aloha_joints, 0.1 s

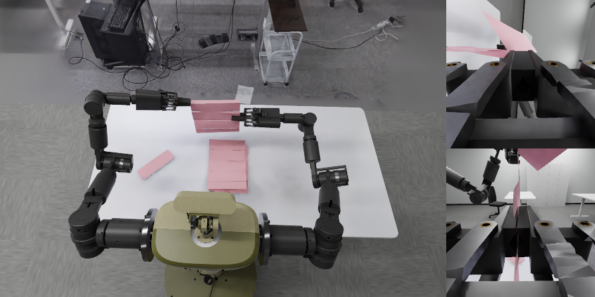R joints -38 71 69 -53 118 87 -81, 536 -88 393, -2 100 0, 100 2 1, 1. L joints -147 -86 98 -94 -78 90 -65, 526 116 499, 18 -95 -25, 8 -24 97, 0. Camera -142 -41 1379, 46 0 -89, 4 -100 2
[-2.562, -1.497, 1.707, -1.649, -1.360, 1.563, -1.143, 0.00, -0.664, 1.233, 1.201, -0.917, 2.068, 1.517, -1.407, 0.01]

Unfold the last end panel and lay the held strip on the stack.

[-2.530, -1.499, 1.707, -1.698, -1.344, 1.542, -1.012, 0.00, -0.652, 1.238, 1.204, -0.909, 2.072, 1.525, -1.409, 0.00]
